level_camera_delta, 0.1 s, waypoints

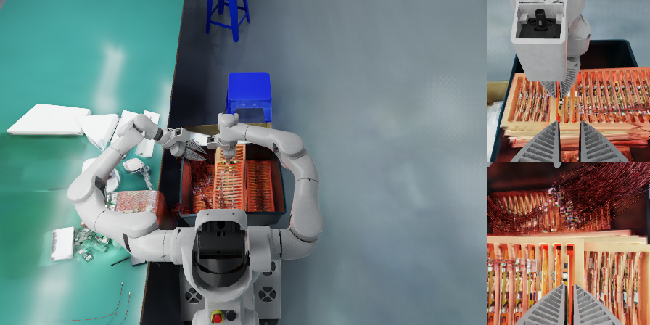R -61 1277 699, -3 100 0, -1 0 100, 6. L -178 1184 675, 68 74 0, 0 0 -100, 23. Camera 1203, 1 88 48, 100 -2 0

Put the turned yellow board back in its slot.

R501497501499501501494 L500500500500500499501
